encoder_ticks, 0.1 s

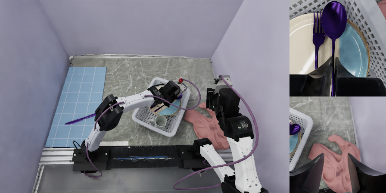R joints 10 40 67 -58 22 -4, 194 -336 317, 85 -23 -47, -13 -96 25, 46. L joints -59 123 101 -25 -5 0, 296 -161 111, 42 -54 -73, -83 -56 -6, 5. Camera -175 24 970, 50 -3 -86, -2 -100 2
2158,2497,2810,1390,2296,2003,46,1373,3444,3193,1761,1995,2048,5

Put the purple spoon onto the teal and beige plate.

2158,2497,2810,1390,2296,2003,46,1373,3444,3193,1761,1995,2048,19
